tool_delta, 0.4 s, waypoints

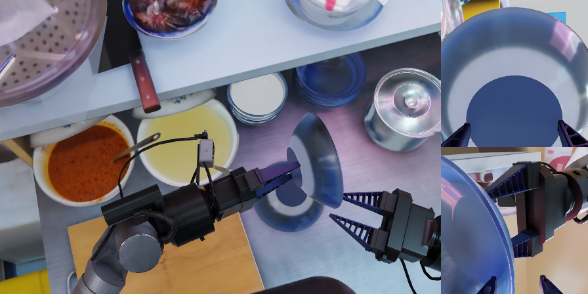R 193 764 196, -94 1 35, -35 -1 -94, 35. L 120 769 261, 90 0 44, 2 -100 -4, 69. Camera 1084, 0 93 37, 100 0 0

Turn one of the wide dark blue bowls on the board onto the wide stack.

R500500506500500500501 L501504501499500500475
